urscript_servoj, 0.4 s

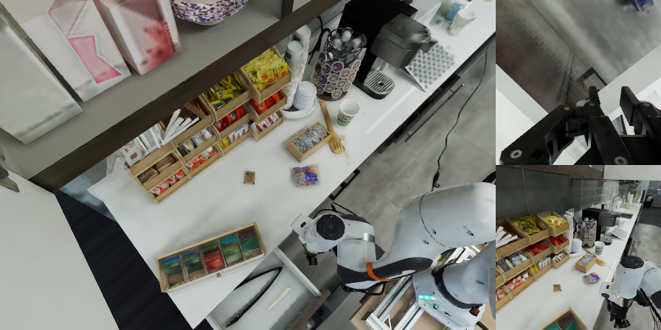R joints 26 16 6 -146 -10 162 -10, 370 247 11, -1 -2 -100, -77 64 -1, 28. Camera 390 517 1037, 33 -29 -90, -65 -76 0
servoj([0.4580, 0.2811, 0.1015, -2.5498, -0.1709, 2.8257, -0.1668])
rq_move(175)

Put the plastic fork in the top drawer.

servoj([0.2701, 0.1950, -0.0270, -2.6150, 0.0014, 2.8289, -0.0628])
